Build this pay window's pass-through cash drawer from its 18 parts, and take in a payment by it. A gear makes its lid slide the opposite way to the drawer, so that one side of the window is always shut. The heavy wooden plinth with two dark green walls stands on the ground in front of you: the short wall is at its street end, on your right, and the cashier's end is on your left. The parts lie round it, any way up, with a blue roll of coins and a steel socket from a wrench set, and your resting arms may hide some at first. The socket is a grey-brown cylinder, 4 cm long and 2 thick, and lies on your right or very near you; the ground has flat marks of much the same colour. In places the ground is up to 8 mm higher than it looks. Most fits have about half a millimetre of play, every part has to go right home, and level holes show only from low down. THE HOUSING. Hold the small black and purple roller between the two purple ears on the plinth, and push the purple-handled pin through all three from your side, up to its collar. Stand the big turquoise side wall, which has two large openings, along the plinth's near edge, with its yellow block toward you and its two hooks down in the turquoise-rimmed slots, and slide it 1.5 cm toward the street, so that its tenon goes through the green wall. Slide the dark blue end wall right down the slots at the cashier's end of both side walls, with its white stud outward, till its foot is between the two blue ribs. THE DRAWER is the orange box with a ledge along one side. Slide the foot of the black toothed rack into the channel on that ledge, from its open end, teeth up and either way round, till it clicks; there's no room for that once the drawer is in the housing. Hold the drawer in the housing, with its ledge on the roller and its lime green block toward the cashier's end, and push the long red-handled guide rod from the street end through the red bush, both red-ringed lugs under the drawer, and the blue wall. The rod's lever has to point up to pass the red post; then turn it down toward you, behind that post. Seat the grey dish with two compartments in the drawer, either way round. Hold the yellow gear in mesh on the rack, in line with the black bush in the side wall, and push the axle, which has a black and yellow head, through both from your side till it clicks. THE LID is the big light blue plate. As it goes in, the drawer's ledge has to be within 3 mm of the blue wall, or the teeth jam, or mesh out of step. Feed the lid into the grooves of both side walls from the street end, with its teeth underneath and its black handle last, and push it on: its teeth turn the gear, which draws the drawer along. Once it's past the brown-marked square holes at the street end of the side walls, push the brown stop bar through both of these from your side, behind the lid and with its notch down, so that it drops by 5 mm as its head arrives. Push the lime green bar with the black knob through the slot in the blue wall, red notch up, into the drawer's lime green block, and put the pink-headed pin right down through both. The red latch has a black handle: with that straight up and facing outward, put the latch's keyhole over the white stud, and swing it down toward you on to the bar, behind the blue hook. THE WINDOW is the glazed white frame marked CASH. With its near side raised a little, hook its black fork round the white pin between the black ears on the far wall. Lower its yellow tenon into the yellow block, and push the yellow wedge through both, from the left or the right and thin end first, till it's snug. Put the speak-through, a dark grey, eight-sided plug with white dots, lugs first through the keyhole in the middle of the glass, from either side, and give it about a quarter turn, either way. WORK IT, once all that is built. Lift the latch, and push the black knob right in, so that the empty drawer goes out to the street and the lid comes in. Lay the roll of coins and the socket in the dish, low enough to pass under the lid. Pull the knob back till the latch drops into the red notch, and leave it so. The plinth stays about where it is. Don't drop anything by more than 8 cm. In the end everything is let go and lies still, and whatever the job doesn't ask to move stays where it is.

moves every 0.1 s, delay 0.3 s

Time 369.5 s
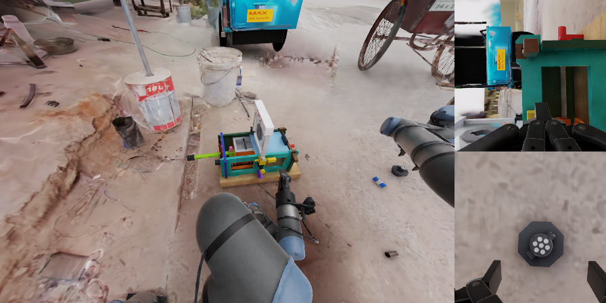C549 R720664372527596500500500400085 L556645352515506599499600494000

hold
hold
hold
R502508500
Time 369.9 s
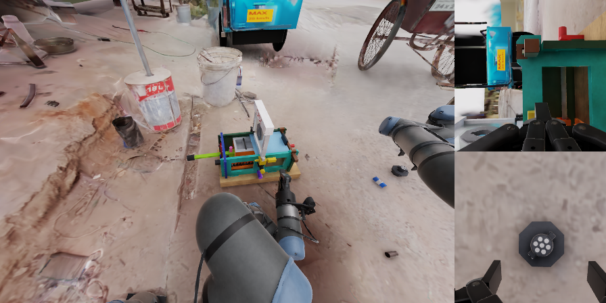C549 R720664372527596500498500400085 L556644352515506599500600494000

R505516500
R507524500
R507526499
R507527499
R507528499
R506526499
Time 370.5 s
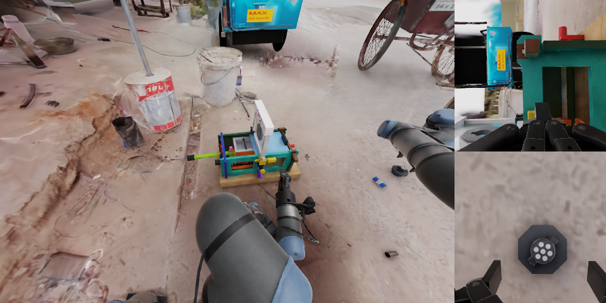C549 R722669372528596500498500400085 L556644352515506599500600494000

R505522499
R503516499
R502513500
R501508500
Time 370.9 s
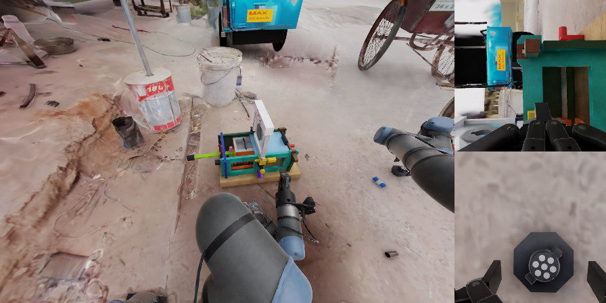C549 R724678372528596500498500400085 L556644352515506599500600494000

R501506500
R501503500500500501460
R500503500500500501460
R500502500500500501460
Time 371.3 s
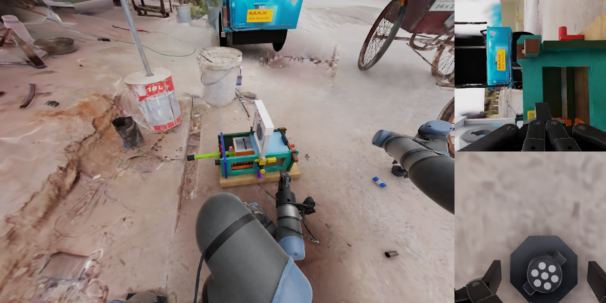C549 R725681372528596500498500400085 L556644352515506599500600494000

R500502500500500500460
R500502500500500500460
R499502500500500500460
R499502499499500501460
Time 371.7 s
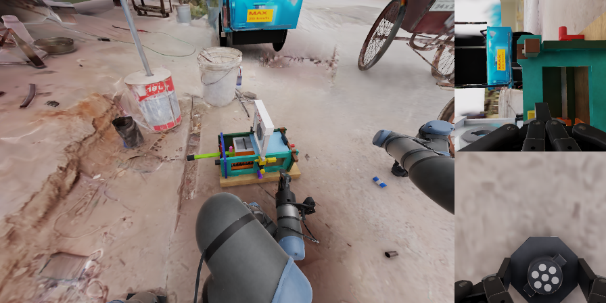C549 R725681372527596500498500400066 L556644352515506599500600494000

R499502499
R499502499
R499502500
R499502500
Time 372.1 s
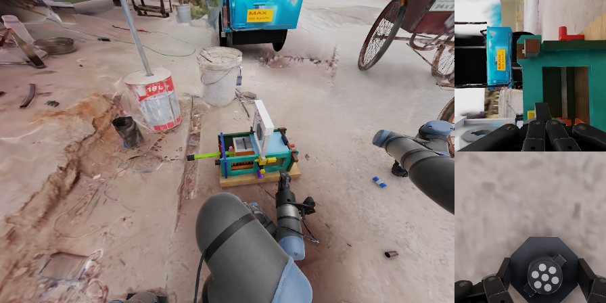C549 R725681372527596500498500400066 L556644352515506599500600494000

R499485500 L504497504500505490540
R500468499 L509494509499510479540
R479456505501501503490 L512490511497515469540
R457457510502502506490 L512488510495517467540
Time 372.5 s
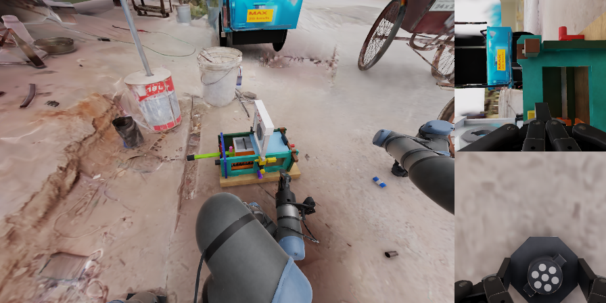C549 R725681372527596499498500400066 L556644353515505599501600494000

R434467512502503510490 L511485506494519466540
R429474511502504511490 L510484503493520467527
R425478507501504511490 L509483497492522468515
R425478505500504511490 L507483493491523469500
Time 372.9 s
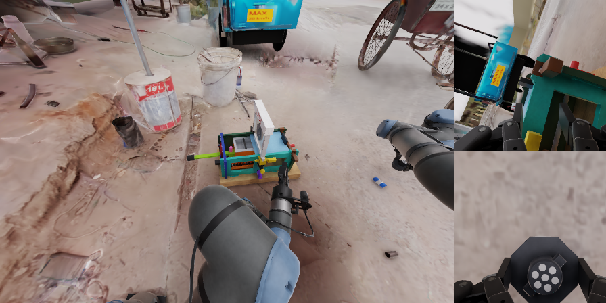C549 R715668374522598500497500400066 L560641356535500594536593487045

R424478500499504511490 L504482487489524471500
R425478498499505512490 L502482483488524472500
R425478494498505511490 L500483477486526474500
R425477492498505511490 L498485472485527476500
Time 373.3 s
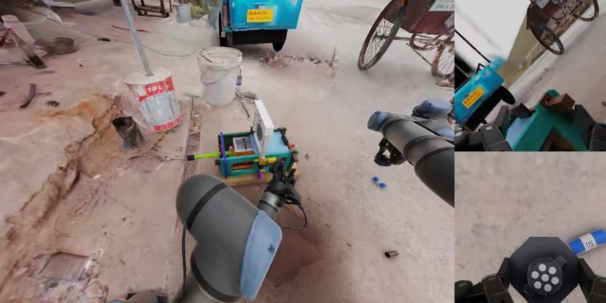C549 R688661376507600499491500400066 L563634355558490581563569464066

R425477488497505511490 L494489466482529480500
R426477485496505511490 L492490462481530482500
R428477481495506511490 L488495457480531486500
R428477479495506510490 L485499453479531488500
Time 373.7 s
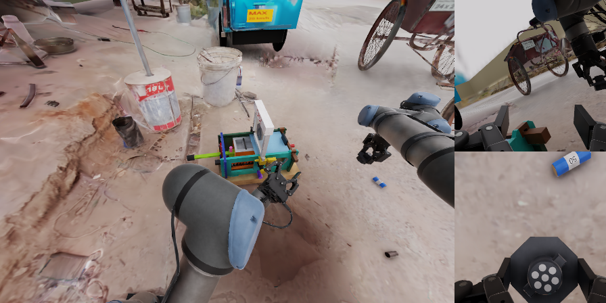C549 R660654373493600497485496401066 L563628346577480561563538432066

R429477475494506510490 L484504456481527493500
R429477473493506510490 L486506462483523497500
R432477469492506510490 L492504479491512500500
R433477468492506510490 L497502492496505500500
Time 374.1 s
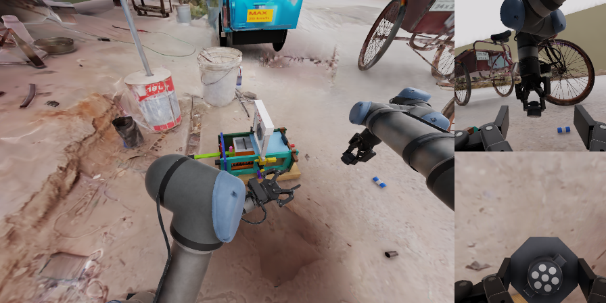C549 R634646366479597491479487403066 L559627330592477533535507407066

R434477464491506509490
R435476462491507509490
R437476458489507508490
R439477457489507508490
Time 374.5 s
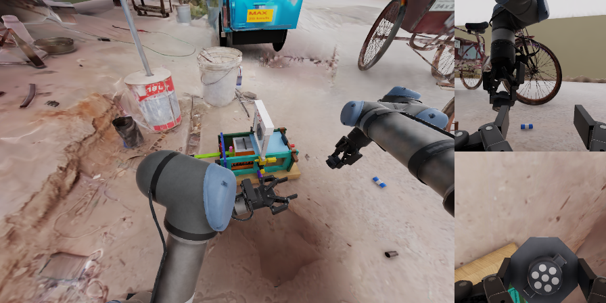C549 R608638354466592483475474407066 L556628322595478521521496402066

R442478455488507508490
R444478454488507507490
R456481461489505506490
R467485469492504504490
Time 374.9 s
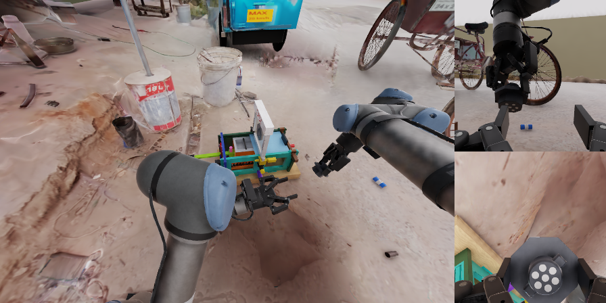C549 R586630339455585474470458414066 L556628322595478521521496402066

R484492484496502502490
R493496493
hold
hold
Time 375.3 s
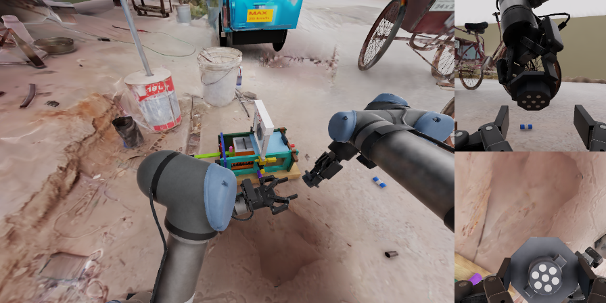C549 R571625325447578467468446422066 L556628322595478521520496402066

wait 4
L511498502
L522496505500499499500
L526495506
L521495505
L517496504
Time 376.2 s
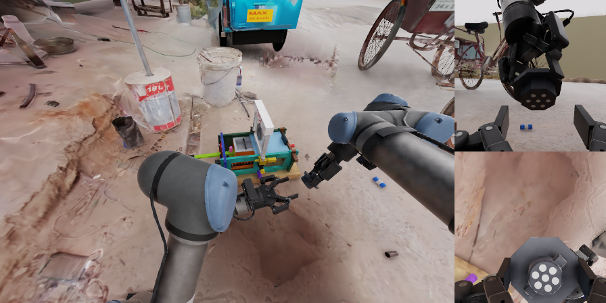C549 R570624324447578467468445423066 L558627323595478521521496402066

L517496504
L513497503
L510497502
L505499501
